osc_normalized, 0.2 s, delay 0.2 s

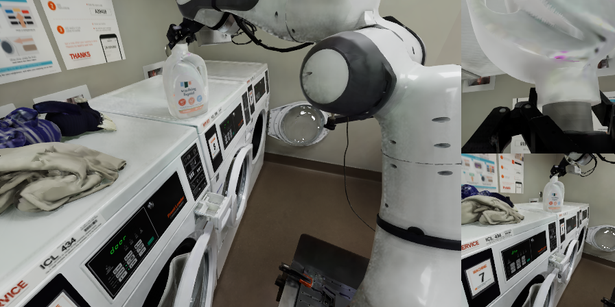R 751 -363 267, 77 -19 -61, 24 97 0, 56. Camera 189 318 349, 39 -75 -53, -89 -46 0

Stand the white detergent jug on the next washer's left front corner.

[-0.001, -0.001, -0.008, 0.001, 0.005, 0.000, -1.00]
